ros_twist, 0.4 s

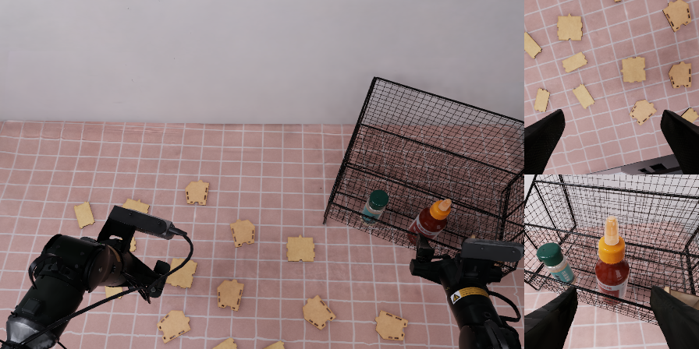R 296 -314 163, 85 -5 -53, -7 -100 -2, 73. L 247 225 173, 24 -2 -97, -30 -95 -5, 100. Camera 18 8 939, 47 0 -88, 0 -100 1

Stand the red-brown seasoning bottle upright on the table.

right_twist: {linear: {x: 0.000, y: -0.002, z: -0.004}, angular: {x: 0.02, y: 0.03, z: -0.01}}
right_gripper: {position: 0.073}
left_twist: {linear: {x: 0.000, y: -0.004, z: -0.004}, angular: {x: 0.00, y: 0.01, z: 0.00}}
left_gripper: {position: 0.097}
